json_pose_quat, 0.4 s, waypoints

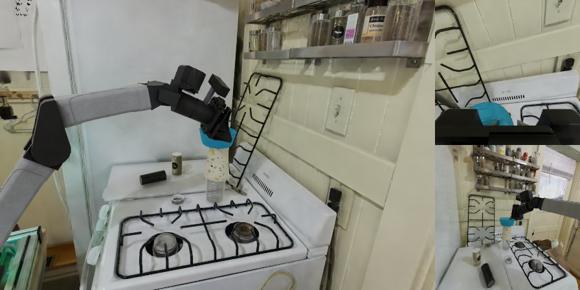R 615 55 268, 92 -7 -39, -19 -95 -26, 31. Camera 232 -559 482, 47 82 -32, 87 -48 5
{"arm": {"position": [0.615, 0.055, 0.268], "rotation": [0.056, -0.819, 0.151, -0.550], "gripper": 0.031}}

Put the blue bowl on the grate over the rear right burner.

{"arm": {"position": [0.619, 0.052, 0.263], "rotation": [0.057, -0.821, 0.151, -0.547], "gripper": 0.030}}
